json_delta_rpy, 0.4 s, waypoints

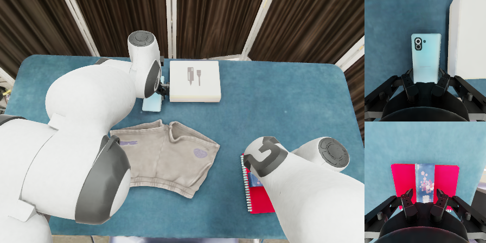R 388 -319 50, 0 -1 -100, -98 -19 1, 67. L 653 148 24, 0 0 -100, 7 -100 0, 70. Camera 221 0 857, 38 2 -93, 12 -99 2

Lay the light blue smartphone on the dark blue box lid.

{"right": {"position": {"x": 0.7, "y": 7.3, "z": 37.0}, "rotation": {"roll": 0.0, "pitch": 0.1, "yaw": 0.0}, "grip": 1.00}, "left": {"position": {"x": -18.6, "y": -7.0, "z": 68.7}, "rotation": {"roll": 0.1, "pitch": 0.0, "yaw": -0.1}, "grip": 0.60}}
